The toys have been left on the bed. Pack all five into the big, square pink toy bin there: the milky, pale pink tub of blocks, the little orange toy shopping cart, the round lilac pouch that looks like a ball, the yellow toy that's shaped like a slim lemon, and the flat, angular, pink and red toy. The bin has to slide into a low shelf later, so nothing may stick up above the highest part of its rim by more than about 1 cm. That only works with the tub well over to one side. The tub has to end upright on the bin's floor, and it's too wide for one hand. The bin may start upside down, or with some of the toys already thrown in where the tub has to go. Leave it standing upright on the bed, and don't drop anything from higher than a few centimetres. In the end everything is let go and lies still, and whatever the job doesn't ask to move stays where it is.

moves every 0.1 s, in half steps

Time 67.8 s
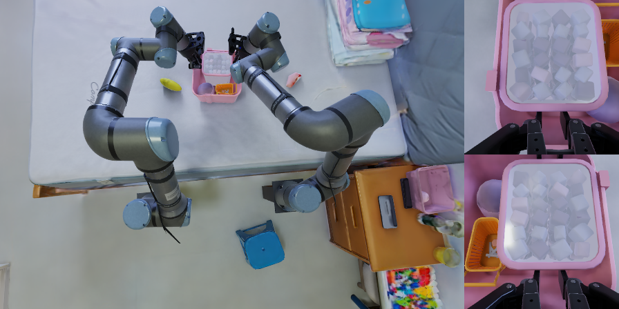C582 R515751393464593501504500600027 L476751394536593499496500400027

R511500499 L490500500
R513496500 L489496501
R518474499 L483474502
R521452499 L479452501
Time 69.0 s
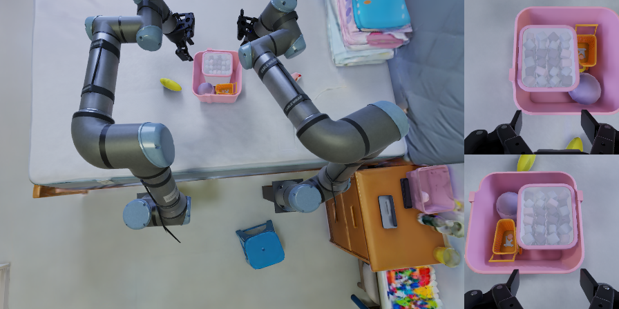C582 R522727392464593501504500600082 L468727394536593498496499400081

R503488500500500500510 L497484500500500500511
R502494501 L497490500
L499494502
hold
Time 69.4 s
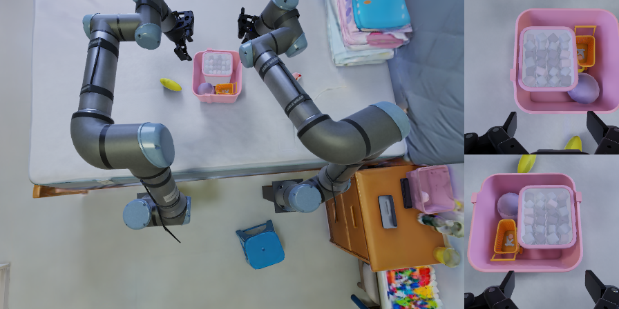C582 R523725392464593501504500600087 L468725394536593498496499400088

R500504500
R498504499
R498504499
R498504499
R498504499
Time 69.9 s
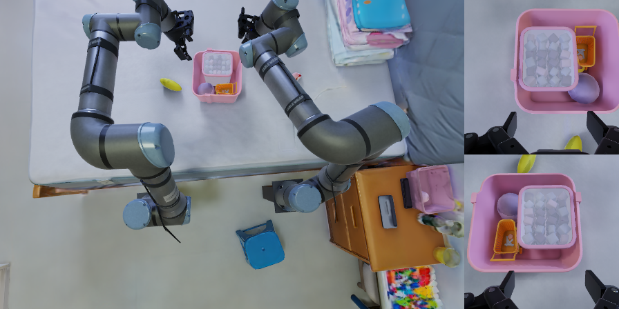C582 R523725392464593501504500600087 L468725395536593498496499400088

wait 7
R506502502
R519510505504494498500
R541522509507488495500
R567538515510480490500
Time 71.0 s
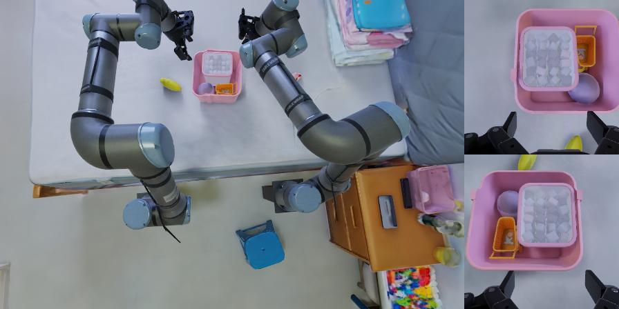C582 R524727393465594501502499600087 L468725395536593498496500400088

R595554518514472485500
R618568521516464482500
R642580520517456478500
R660588516517450475500
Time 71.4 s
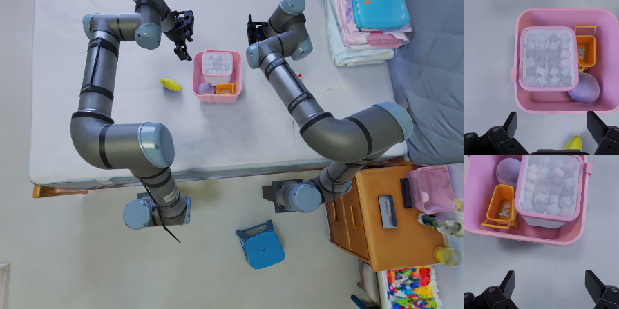C582 R537734395471596503488493599087 L468725395536593498496499400088

R675594513515444474500
R686596506514442473500
R692598498512438471500
R693596491509438472500
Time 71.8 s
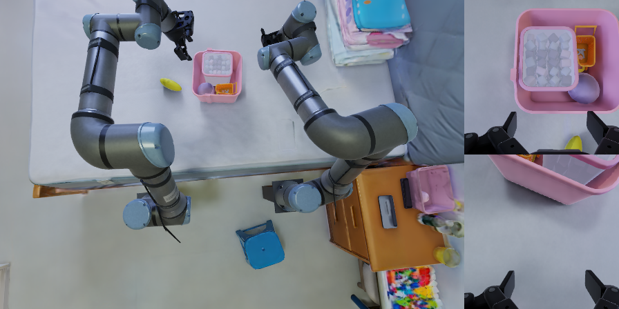C582 R559746396482598503464490593087 L468725394536593498496499400088

R690592484507438472500
R684586476504440472500
R672578472501442476500
R656570470499448479500
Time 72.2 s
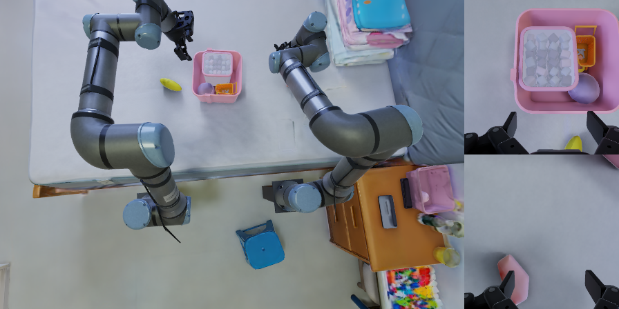C582 R581756394492600502441494580087 L468725394536593498496499400088

R633560470498454480500
R609548474497462485500
R579534480497472488500
R551522487498482493500
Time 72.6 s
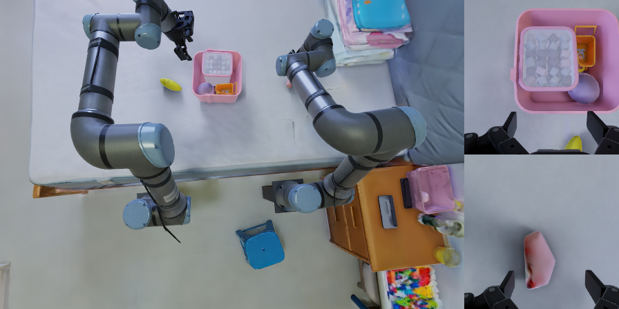C582 R594762391499600500428499569087 L468725394536593498496499400088

R530512491498490496500
R517506495
R510504497
R506502499
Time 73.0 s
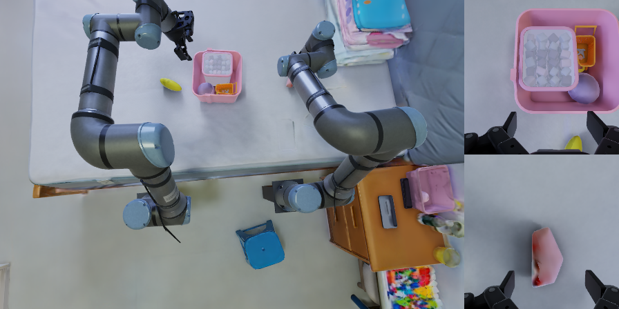C582 R597764390500600500426500567087 L468725394536593498496499400088

R504502498
hold
hold
L484518498503504505500
L444562487508516516500
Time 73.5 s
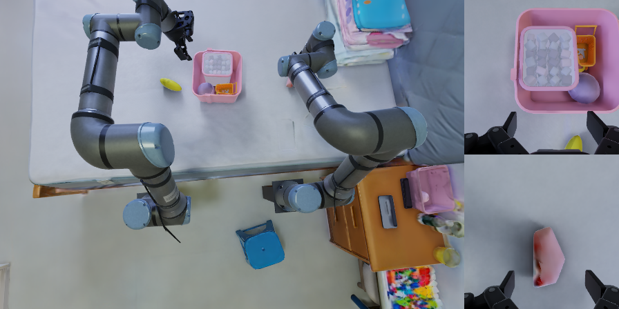C582 R597764390500600499426501567087 L467726395535594498495500400088

L389622469514532531500
L337670446516548548500
L357646452514542541500
L339656433511548547500
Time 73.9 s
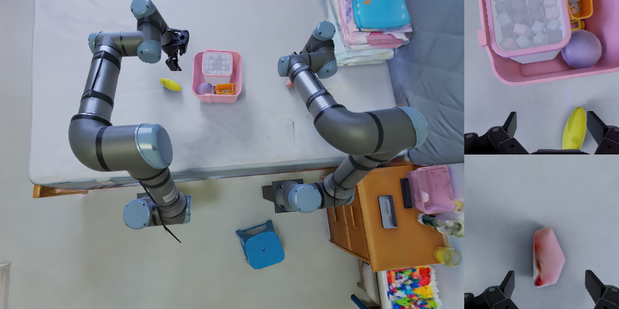C582 R597764389500600499426501567087 L452743390520598499479504402088

L344644423507548546500
L362622427505542542500
L399586444502530530500
L436552462501518518500
